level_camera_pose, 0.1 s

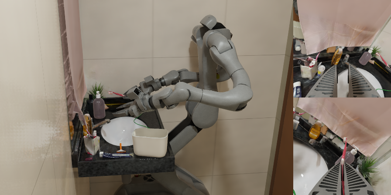R -138 692 1915, -93 32 -19, -35 -58 74, 5. L -151 641 1540, -75 42 52, 40 -34 85, 32. Camera 836, 0 34 94, 100 0 0
R466673729407532481465442574005 L462660635425542552540466585032

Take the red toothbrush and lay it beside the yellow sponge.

R466674733408534484466446577000 L462662632425544549540472587034
